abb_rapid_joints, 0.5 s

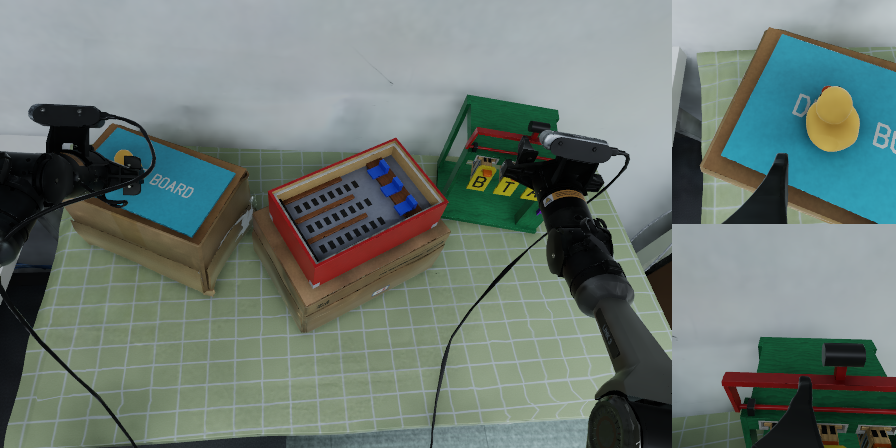R joints -8 89 -59 -12 -13 11, 484 -375 309, 96 -13 -25, -14 -99 0, 54. L joints 1 89 -75 0 40 0, 430 301 252, 62 1 -78, 1 -100 0, 80. Camera 5 2 849, 51 -7 -86, 1 -100 9
T_ROB_R: MoveAbsJ [-8.4,89.5,-58.9,-11.8,-13.1,11.4], vmax, fine, tool0;
T_ROB_R: g_MoveTo 53.7;
T_ROB_L: MoveAbsJ [1.3,88.9,-74.7,0.0,40.0,-0.1], vmax, fine, tool0;
T_ROB_L: g_MoveTo 79.7;

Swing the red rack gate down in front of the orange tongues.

T_ROB_R: MoveAbsJ [-8.3,92.5,-62.5,-10.9,-12.8,10.7], vmax, fine, tool0;
T_ROB_R: g_MoveTo 53.5;
T_ROB_L: g_MoveTo 80.2;
